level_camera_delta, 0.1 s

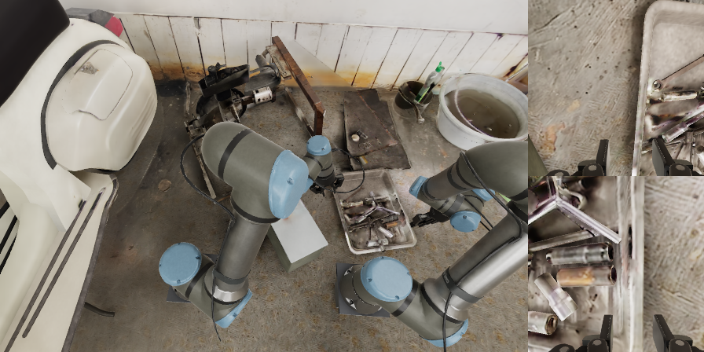R 657 1129 413, -26 97 -3, 96 26 14, 37. L 277 1036 517, 31 95 -5, 94 -29 19, 40. Camera 1202, 1 87 50, 100 -1 0

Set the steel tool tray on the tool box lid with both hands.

R500500500500500500499 L552574491497505502499
